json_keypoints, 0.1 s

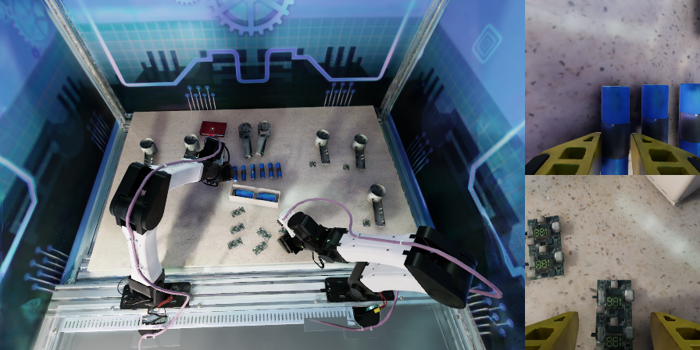R 178 -103 17, 46 39 -80, 66 -75 1, 48. L 418 110 17, 42 -26 -87, 5 -95 31, 21. Camera -147 -8 901, 54 -2 -84, -3 -100 0
{"right": {"points": [122.9, -150.7, 112.0, 155.3, -77.7, 16.1, 200.8, -128.9, 17.0]}, "left": {"points": [367.4, 141.0, 121.2, 418.5, 90.1, 23.2, 416.7, 129.2, 10.5]}}

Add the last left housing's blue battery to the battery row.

{"right": {"points": [121.6, -151.2, 107.5, 156.0, -83.2, 10.3, 194.7, -127.4, 10.7]}, "left": {"points": [367.9, 143.6, 122.3, 419.7, 87.5, 26.0, 417.4, 137.5, 10.0]}}
